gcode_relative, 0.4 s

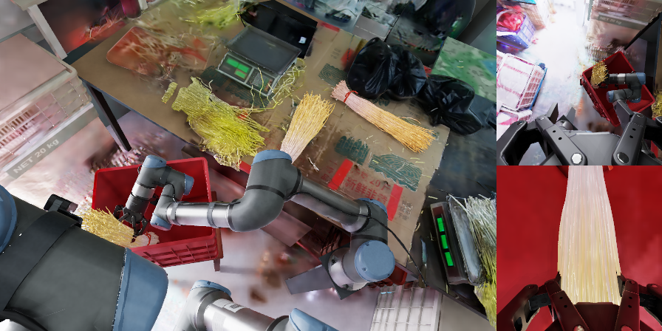R 446 411 0, -56 65 -51, -77 -63 4, 72. L 271 397 586, 25 25 -94, 73 -69 1, 88. Camera 80 176 1060, 39 -27 -88, -41 -91 9

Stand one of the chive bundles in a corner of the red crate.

T1 G91 G1 X-0.1 Y0.2 Z-0.6 A0.0 B0.0 C0.0 S33.7
